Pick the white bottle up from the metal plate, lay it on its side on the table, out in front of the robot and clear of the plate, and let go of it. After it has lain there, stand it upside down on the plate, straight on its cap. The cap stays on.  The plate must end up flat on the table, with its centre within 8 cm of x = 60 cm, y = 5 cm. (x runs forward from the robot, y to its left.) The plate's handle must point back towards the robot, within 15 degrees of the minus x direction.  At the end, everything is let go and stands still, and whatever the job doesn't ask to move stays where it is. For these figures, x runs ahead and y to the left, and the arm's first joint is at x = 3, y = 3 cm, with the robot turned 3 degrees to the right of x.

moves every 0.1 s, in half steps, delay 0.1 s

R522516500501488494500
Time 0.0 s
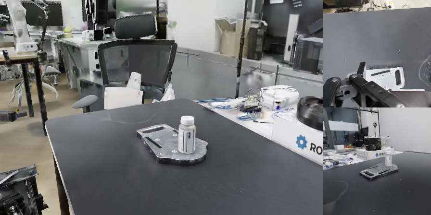C519 R456520435485598514464482592088e384434340

R545532501502476487500
R578556501504458479500
R602572498507448474500
R614582497509440472500
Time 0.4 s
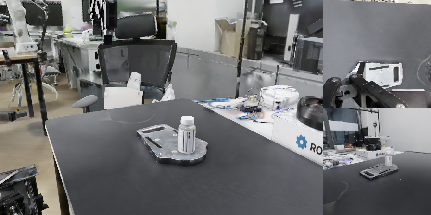C519 R462525436491598515452483586088e386434341

R618586496510438471500
R616584499512436471500
R615584501515436472500
R613582504517436474500
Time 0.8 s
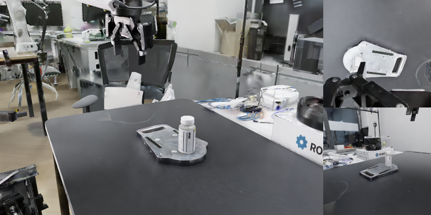C519 R480537435500598520427487567088e396432347

R610580508520438476500
R611580512524438479500
R613580514524438479500
R618580517527438480500
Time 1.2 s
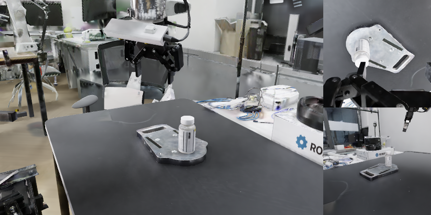C519 R495550434503595531408491539088e408433354

R622582520529438482500
R622588528529440484500
R621594533530438486500
R602594538529444490500
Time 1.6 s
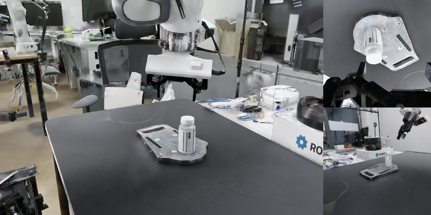C519 R508560434501590543401495513088e421436362

R582588542527450492500
R556568544524462495500
R533548544520470496500
R520520539514482497500
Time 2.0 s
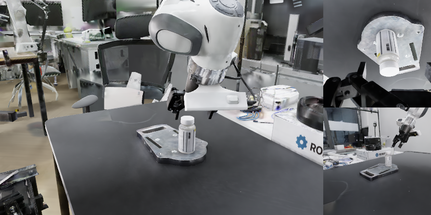C519 R519575437492585552401498487088e439445372

R514500530510490498500
R511488522508494498500
R509484516508496498500
R506486511508496498500
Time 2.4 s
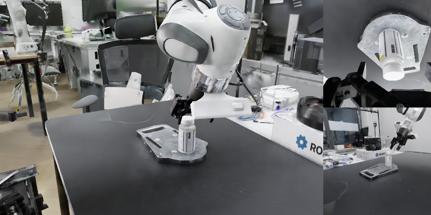C519 R521579440489584554402499481088e443448374

R506490509506498501500
R506492507
R503496505
R503498504
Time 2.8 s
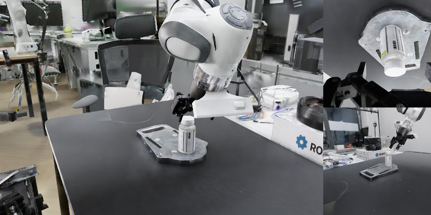C519 R521577441488582555402499480088e443448374

hold
hold
hold
hold
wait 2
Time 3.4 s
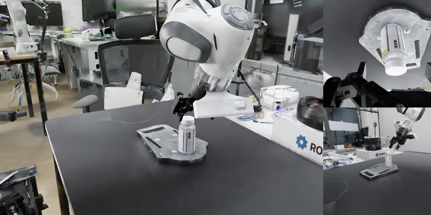C519 R521577442488582556402499480088e444449374

hold
R494514511
R490530522
R485554538
R485574546
R491580545
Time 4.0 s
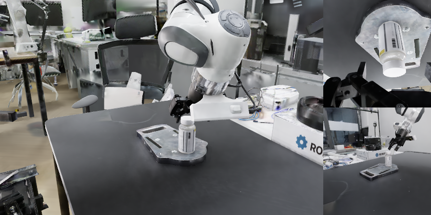C519 R520579444487581557402498479088e445450375

R496576540
R502560530497500495500
R506544521497500495500
R509530513497502495500
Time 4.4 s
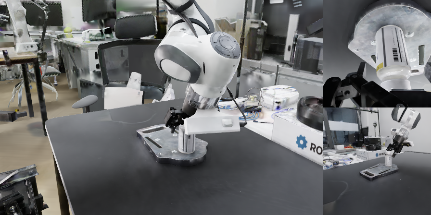C519 R517591451485581557402497479088e449456380

R510520508497502495500
R509512504497502495500
R507508503497502495500
R506506501497500495460
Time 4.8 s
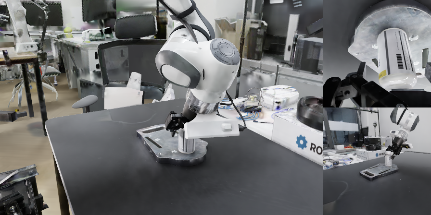C519 R517593452486581557402497479088e451458381

R506504501497500495460
R504504499497500495460
R504504499497502495460
R502504500497502495460
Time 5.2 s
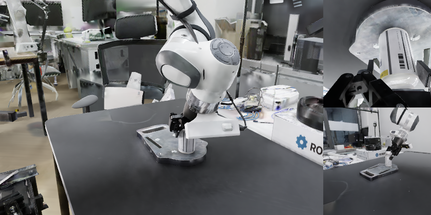C519 R518594452486581557402498479061e451458381

R500504500497500496460
R498504498498500498460
R497504496498500498460
R497504495498500500460
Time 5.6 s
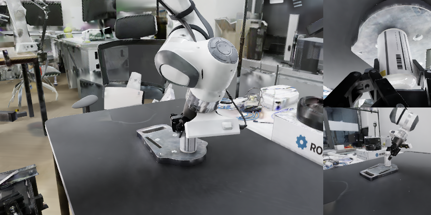C519 R518594453488581557402500479050e451458382

R497504495
R497504495
R497504495
R497504495
R497482495496500499490
R497460495
R498438482473502495490
R498416470451504492490
R498408451436506488490
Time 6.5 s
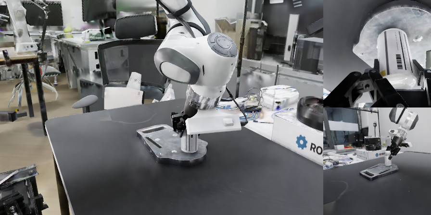C519 R519593452489584554402500479050e450457382

R495410438432508485490
R497432415430508486490
R499456394428510486490
R500478382427512490490
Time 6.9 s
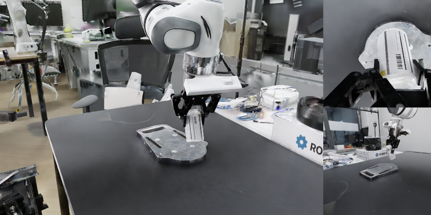C519 R521582444498598517402502479050e438451385

R505492374427512490490
R509498372425512491490
R517506372422512489490
R524510369422512487490
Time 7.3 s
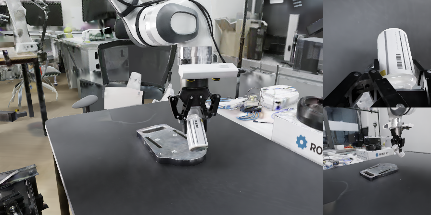C519 R520582429503599485402500480050e433450388

R530512367420512486490
R536516356419510484490
R539518349417510484490
R540530347423510483490
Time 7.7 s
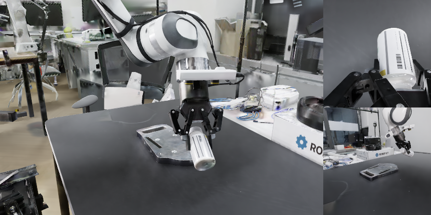C519 R521585410507586450401498483050e433456397

R540540347429510484490
R538550374448508486490
R533554399463506489490
R528548435476506491490
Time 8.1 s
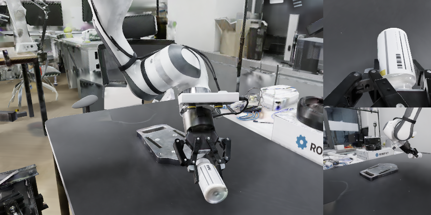C519 R524594389509566425401498486050e436469407

R527542460486504493490
R524532477493504493490
R520526486494504493490
R514520491497504495490
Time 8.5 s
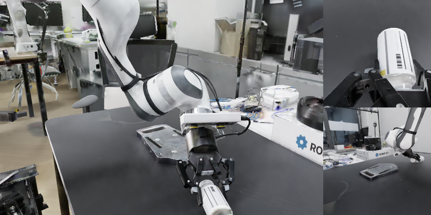C519 R526603381510559420401498486050e439478411

R513516493497506495490
R511512494497506495490
R511512494499506494490
R511512492499506496490
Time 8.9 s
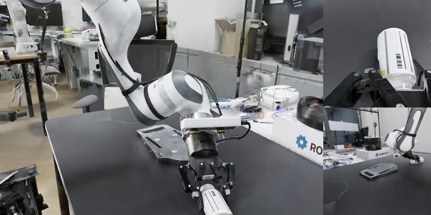C519 R527606381511558419401498485050e440481412

R509512492499506496490
R509512492499506496490
R509512492499506496490
R509512492499506496490
R509512492499506496490
R509512492499506496490
R509512492
R507512493
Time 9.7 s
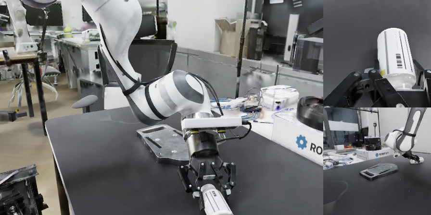C519 R527606381510558419401499486050e440481412

R505512493
R505512493
R501504496498502498538
R500498500500500500538
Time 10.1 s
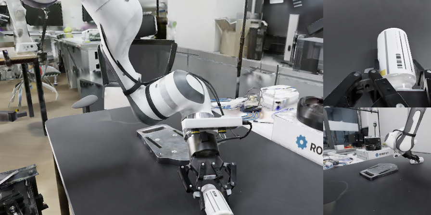C519 R527606381510558419401499487050e440481412

R500496500500500500538
R502492498500500500530
R505470495498502498522
R505450493498502498513
